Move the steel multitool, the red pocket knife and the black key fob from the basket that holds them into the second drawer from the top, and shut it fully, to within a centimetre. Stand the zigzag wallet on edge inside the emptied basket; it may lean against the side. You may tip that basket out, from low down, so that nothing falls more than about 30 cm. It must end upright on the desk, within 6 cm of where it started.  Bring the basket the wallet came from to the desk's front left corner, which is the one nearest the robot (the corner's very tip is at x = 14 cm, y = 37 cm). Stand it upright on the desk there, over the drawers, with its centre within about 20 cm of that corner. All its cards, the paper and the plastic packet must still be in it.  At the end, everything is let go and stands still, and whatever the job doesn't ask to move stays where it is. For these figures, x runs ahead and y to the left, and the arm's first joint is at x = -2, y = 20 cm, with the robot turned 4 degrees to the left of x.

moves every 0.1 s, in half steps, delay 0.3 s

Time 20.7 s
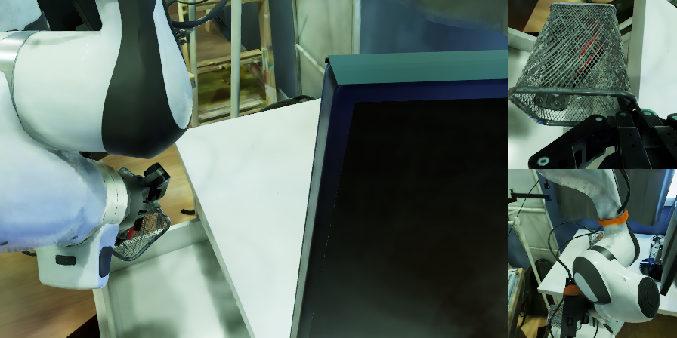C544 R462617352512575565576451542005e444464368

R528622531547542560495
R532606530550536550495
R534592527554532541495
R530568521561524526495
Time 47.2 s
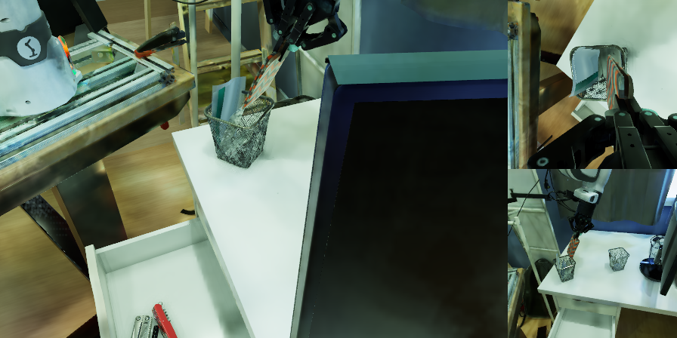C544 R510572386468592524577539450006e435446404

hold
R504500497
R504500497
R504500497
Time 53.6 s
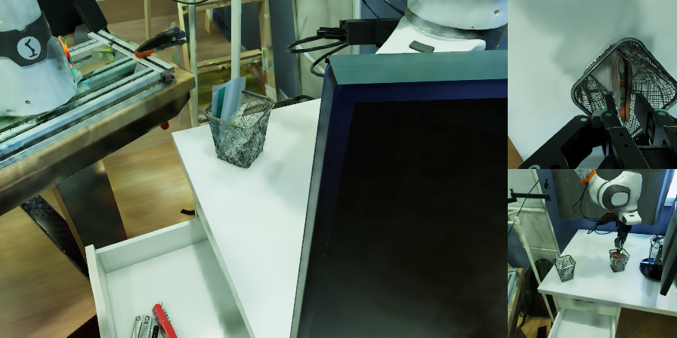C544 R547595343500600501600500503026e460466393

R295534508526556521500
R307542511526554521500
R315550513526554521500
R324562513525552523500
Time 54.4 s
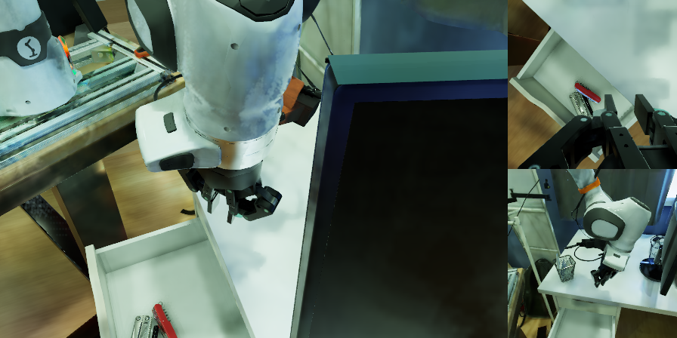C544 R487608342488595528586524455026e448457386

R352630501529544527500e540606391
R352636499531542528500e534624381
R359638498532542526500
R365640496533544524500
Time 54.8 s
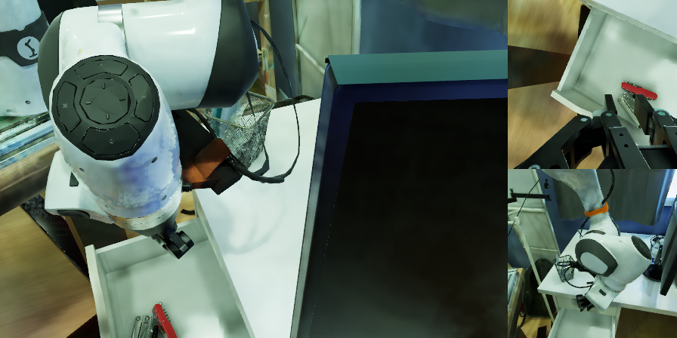C544 R465619343486590541571538441026e449461379

R367644497533544524500
R379650499530540521500
R391654502529538518500
R431662510524530509500
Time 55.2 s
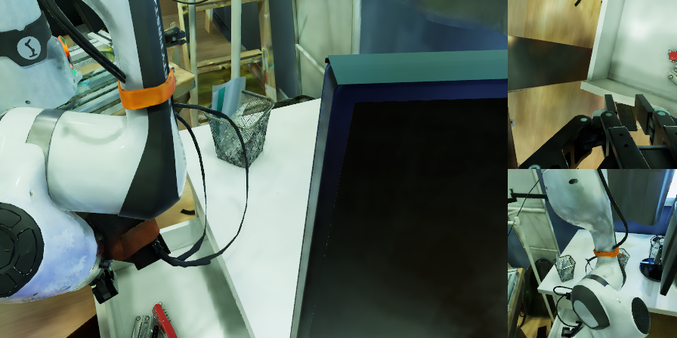C544 R438638345486581558548557433026e452479361

R466668515521524503500
R511650523515518496500
R540626528513514491500
R572584531512514488500
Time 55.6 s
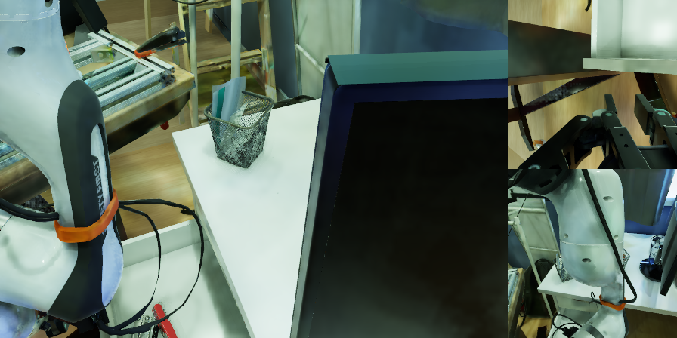C544 R420657346491573568530567432026e449500346

R593550532512516484500
R618526540512522479500
R643514549515528474500
R664510559516532470500
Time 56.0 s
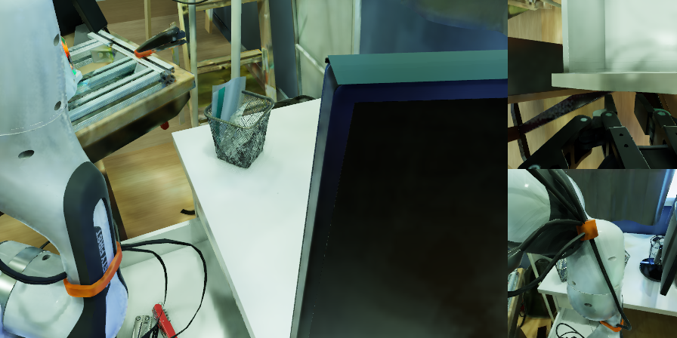C544 R423673351497569572527570434026e446516341

R675506564517534468500
R677504565518534466500
R675504564518534466500
R666504560517532468500
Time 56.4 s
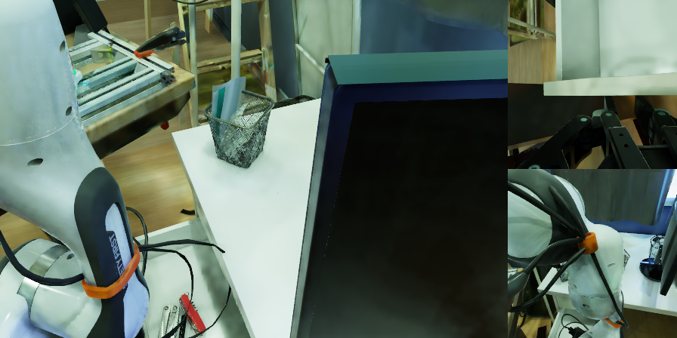C544 R439676358511566574527570433026e445518341

R658504558517532468500
R631504546515526474500
R607504535512520479500
R581504525509516485500
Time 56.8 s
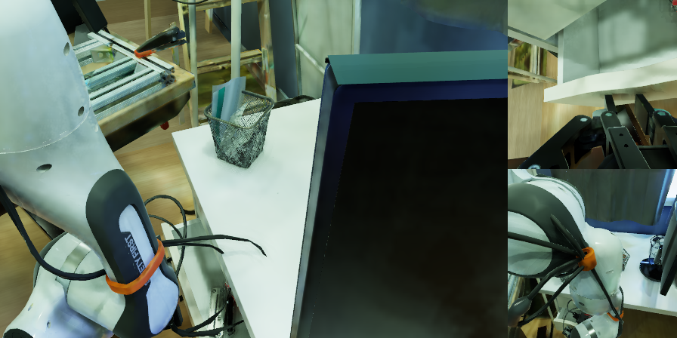C544 R461676367530559575527570434026e443520340

R565504517508512488500e482528492
R550506510507510490500
R543506507506508492500
R534506503505508494500
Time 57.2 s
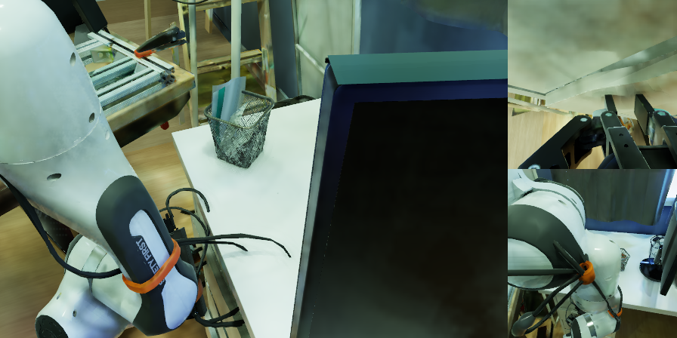C544 R473676373540554574527570434026e443522339

R529506500503506493500
R529506500503506495500
R529506500503506495500
R529506500504506495500
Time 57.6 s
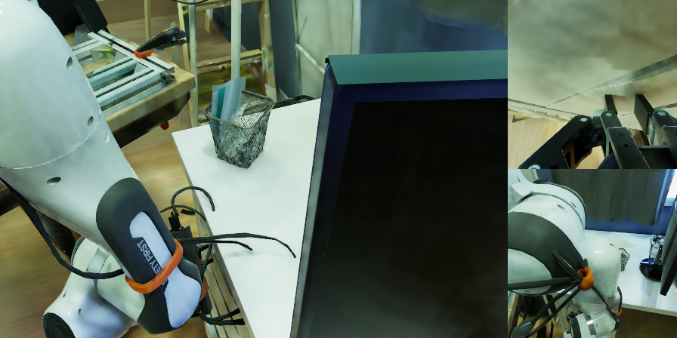C544 R477676374543552574527571434026e442523339

R529506500504506495500
R529506500503504495500
R526506501503504495500
R528504502
R525502503
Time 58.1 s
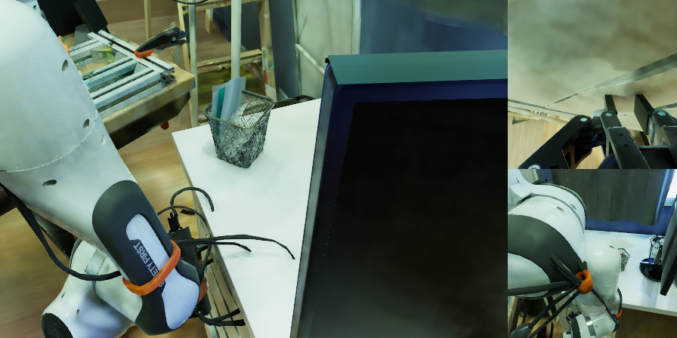C544 R477676374544552573527571434026e441524338

R525502503
R524500505
R524500505
R524500505
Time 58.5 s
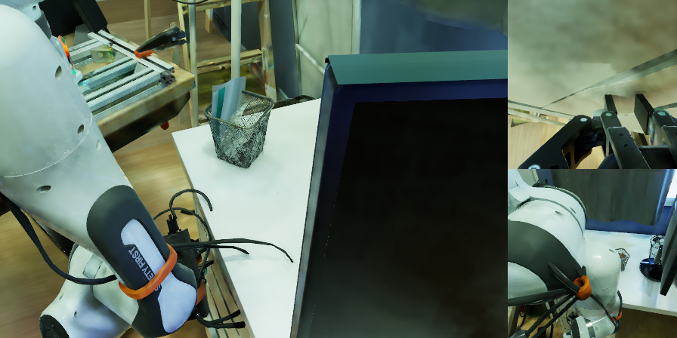C544 R477676374545551573527570434026e440524338

R524500505
R524500505
R524500505
R516498499503500499508
R507494494503498499508
R483486479501496503528
R456476466502494505523
R430468452501490507540
R405460444502488510532
R406460451501490512531
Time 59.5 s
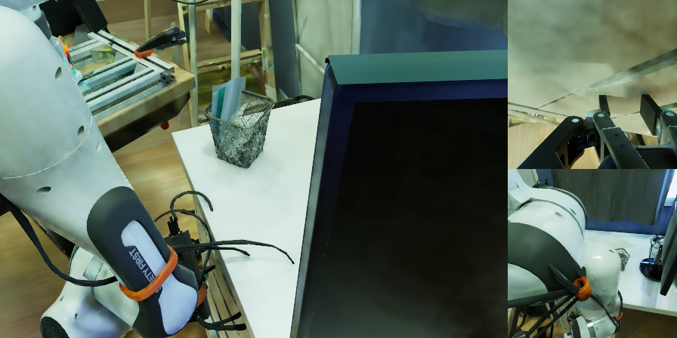C544 R477677372545552572527570433042e440524338

R418462464504490511521
R439468485505492509512
R452472499505492509500
R461476508505492509500
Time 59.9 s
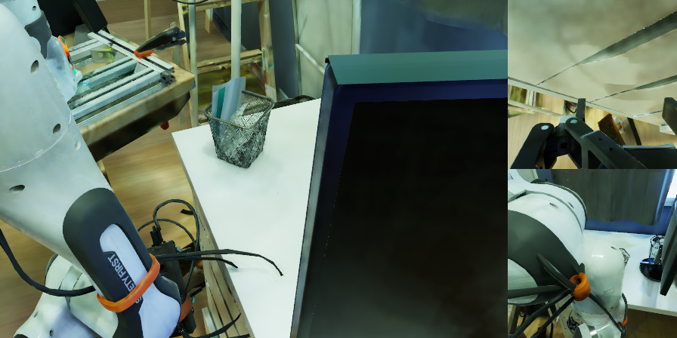C544 R471675365543554572528568433075e438522337

R463478509505492509500
R464478507505494509500
R464478507505494509500
R469480505506494507500
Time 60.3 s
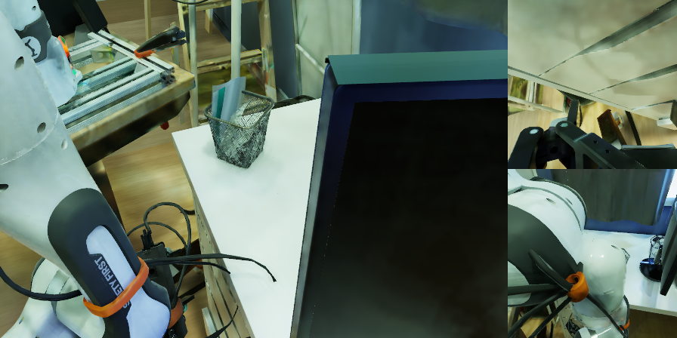C544 R468674362542554572528568432087e437521336

R479484503504496506500
R490490502
hold
R501502503
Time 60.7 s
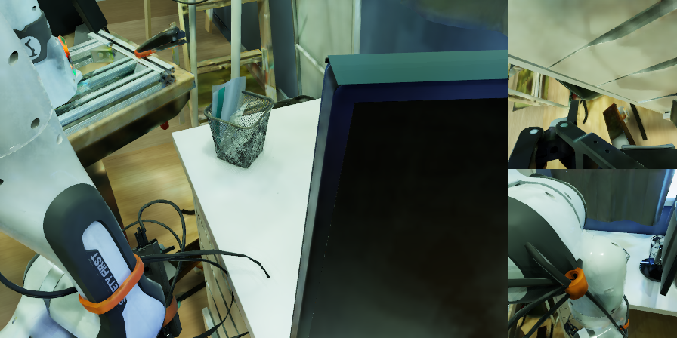C544 R464672363540554574527570434087e437519336

R502504501
R500506500
R501506498
R499506497
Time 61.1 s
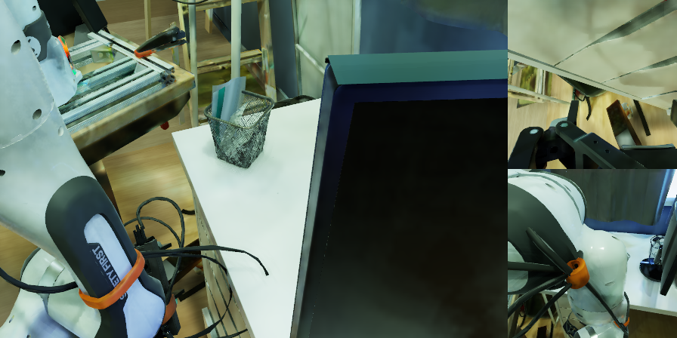C544 R463670363538554575527571435087e438517337

R501506498
R501506498
R503504499
R503504499
R503504499
R503504499
R504504497
R504504497
R504504495
R504502497
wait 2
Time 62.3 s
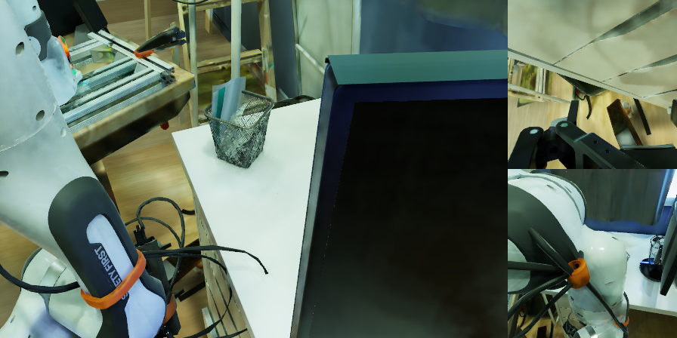C544 R463671363537554575527571435087e438518337

hold
hold
hold
hold
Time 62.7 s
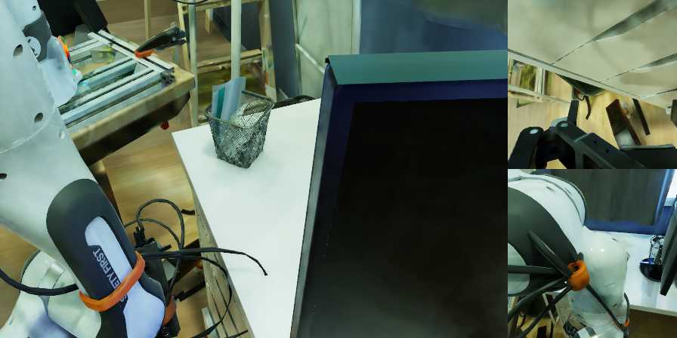C544 R463671363538554575527571435087e438518337

done
